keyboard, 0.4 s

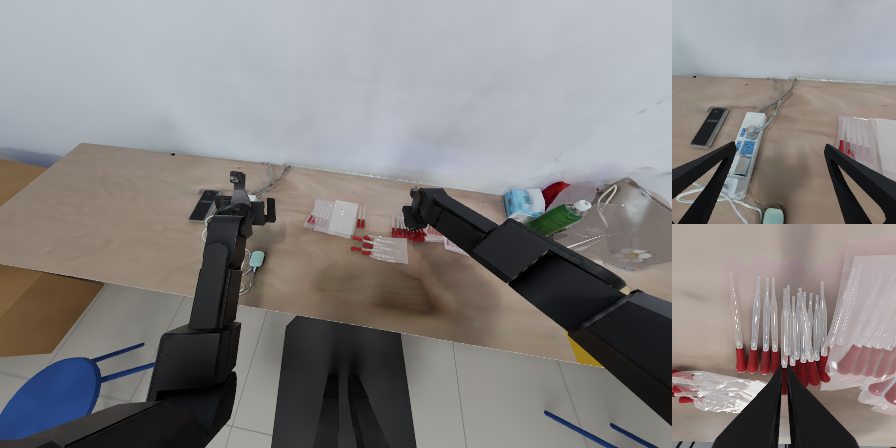R 269 605 328, 1 100 -4, 100 -1 -4, 5. L -247 446 335, -9 54 84, 99 13 2, 99. Base. Camera 643, -1 87 50, 100 1 0

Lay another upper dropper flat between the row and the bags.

R> r21 s7 x3
